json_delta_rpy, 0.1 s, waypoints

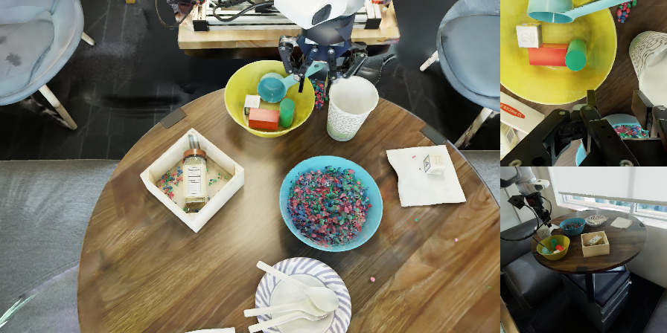R 488 13 146, 13 -4 -99, 11 99 -2, 41. Camera 938 -98 728, -45 0 -89, 0 100 0

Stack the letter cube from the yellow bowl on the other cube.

{"arm": {"position": {"x": -30.3, "y": -69.9, "z": -10.0}, "rotation": {"roll": 1.4, "pitch": 2.8, "yaw": 1.6}}}
